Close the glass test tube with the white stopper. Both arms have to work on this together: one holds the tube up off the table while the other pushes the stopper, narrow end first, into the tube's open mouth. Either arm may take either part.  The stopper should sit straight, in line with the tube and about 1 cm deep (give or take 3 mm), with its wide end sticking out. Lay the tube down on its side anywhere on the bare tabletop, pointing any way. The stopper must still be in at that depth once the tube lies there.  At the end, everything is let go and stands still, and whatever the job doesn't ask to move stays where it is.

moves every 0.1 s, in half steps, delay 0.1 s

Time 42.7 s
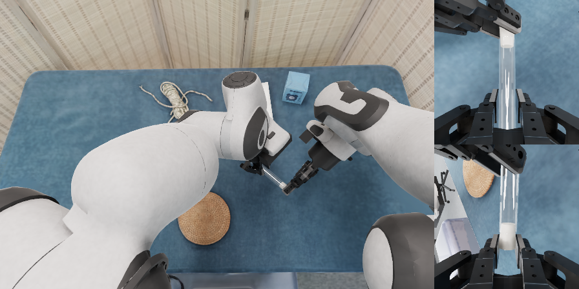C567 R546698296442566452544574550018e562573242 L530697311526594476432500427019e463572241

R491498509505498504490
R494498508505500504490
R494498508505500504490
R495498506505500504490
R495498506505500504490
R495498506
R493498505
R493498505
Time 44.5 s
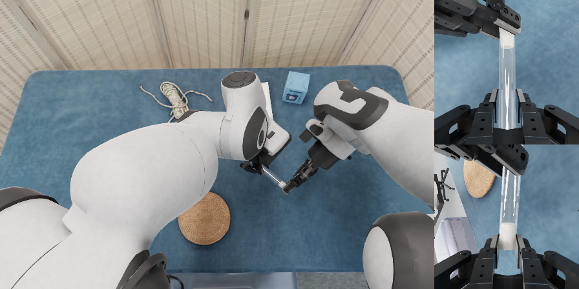C567 R546698296442566453542574553024e562573242 L530697311526594476432500427019e463572241

R502500496500502500521 L498498504
R509506486498502499508 L490494515
R511508481 L487492522
R511508481 L488492521
R509508482 L491492518
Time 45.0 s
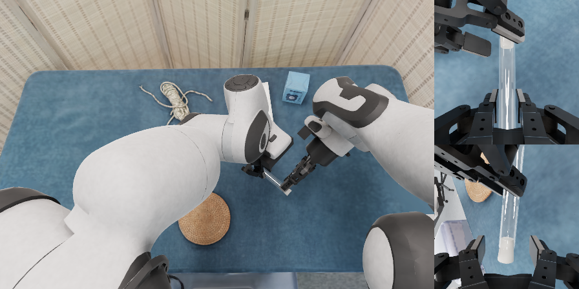C567 R545697298441566454541574554050e562573242 L531698309525594475432499427019e463572241

R507506486 L497494512
R504504491 L500496504
R502500496
hold
R521484503
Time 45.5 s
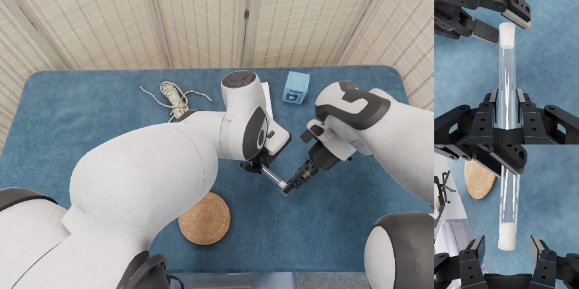C567 R546698296441566453542575552050e563573242 L530697311526594477433500426019e463572241

R539470506
R562454497507498495500
R579442485511498492500
R581436475513496491500
R576438453518496486500 L515510496
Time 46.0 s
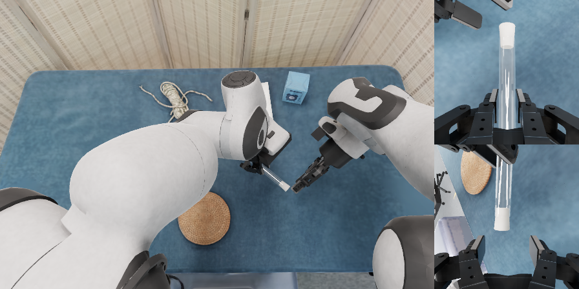C567 R554694297442569457545572554050e564570239 L530697311526594477432500426019e463572241

R573444438522494482500 L531518495
R563454430524494478500 L541524493
R558454426527496477500 L558544495
R556456427527496477500 L570558498
R551460431526496479500 L572566504
